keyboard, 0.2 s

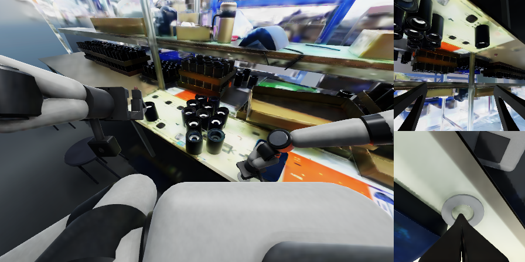R 223 519 209, 1 100 1, -97 2 -25, 0. L -194 176 260, -2 63 78, -100 0 -2, 89. Base. Camera 537, 0 72 69, 100 1 0

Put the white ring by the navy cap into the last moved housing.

R> d1 f5 s1
